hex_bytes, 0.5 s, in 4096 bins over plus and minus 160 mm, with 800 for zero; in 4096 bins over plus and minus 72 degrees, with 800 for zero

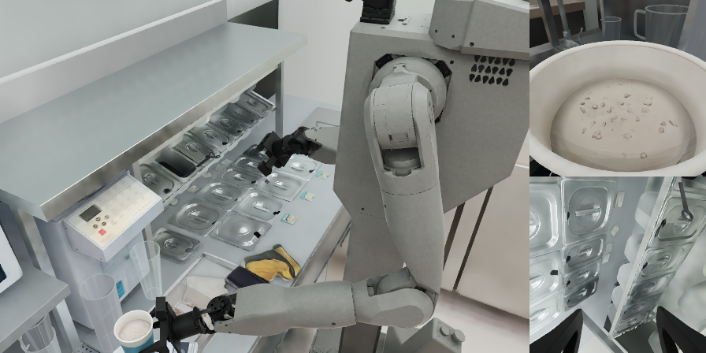R -5 778 1269, -56 60 57, -67 -74 12, 58. L -302 932 656, -95 24 -20, -21 0 98, 77. Camera 1061, 0 56 83, 100 0 0

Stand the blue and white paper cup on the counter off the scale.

8008008008008008005617637E95038018027FF2BE
